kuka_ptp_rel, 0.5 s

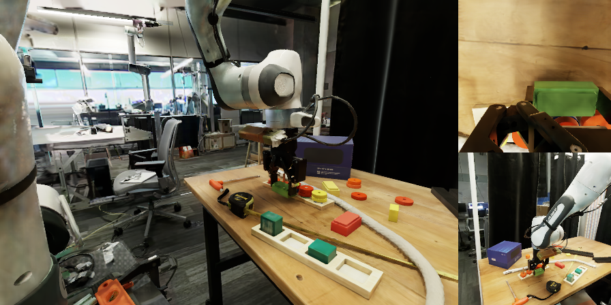R joints 9 16 -5 -129 2 147 15, 547 39 28, 1 0 -100, 21 98 1, 64. Camera 61 -307 261, 64 74 -21, 75 -66 -3

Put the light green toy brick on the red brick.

PTP_REL {A1 -3.89, A2 -4.18, A3 0.49, A4 -0.38, A5 -0.38, A6 -3.83, A7 -24.21}
GRIP(23.6)
